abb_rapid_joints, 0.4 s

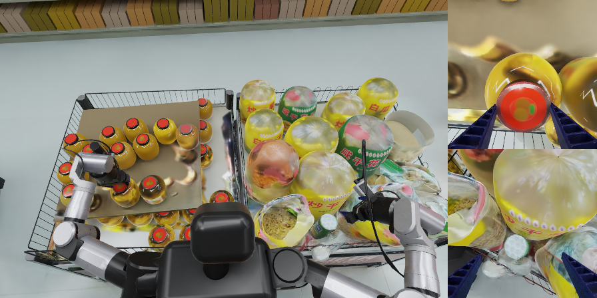R joints 79 -76 -81 -101 50 -70 35, 234 -522 405, 48 25 -84, 48 -88 1, 103. L joints -48 74 -23 -77 75 93 74, 431 446 286, 16 2 -99, 11 -99 0, 68. Camera -101 -34 1408, 53 -1 -85, -5 -100 -2
T_ROB_R: MoveAbsJ [78.7,-76.2,-81.2,-100.9,50.2,-70.1,35.5], vmax, fine, tool0;
T_ROB_R: g_MoveTo 103.4;
T_ROB_L: MoveAbsJ [-47.8,74.1,-22.8,-76.8,75.0,92.9,73.9], vmax, fine, tool0;
T_ROB_L: g_MoveTo 67.9;

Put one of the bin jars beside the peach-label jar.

T_ROB_L: MoveAbsJ [-47.7,74.2,-22.8,-77.0,75.1,92.5,73.8], vmax, fine, tool0;
T_ROB_L: g_MoveTo 34.9;
